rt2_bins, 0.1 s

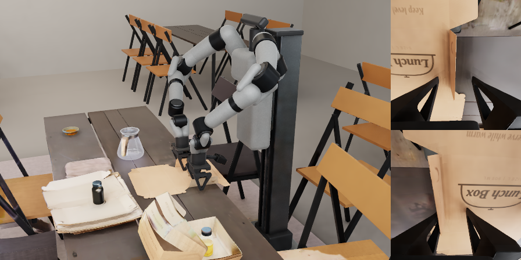R 314 18 13, -1 5 -100, 0 100 5, 46. L 313 203 19, 0 -4 -100, 1 100 -4, 69. Camera 871 1701 821, -32 -88 -34, -94 34 0

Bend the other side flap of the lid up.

0 128 128 128 128 128 128 126 128 127 130 129 128 128 124
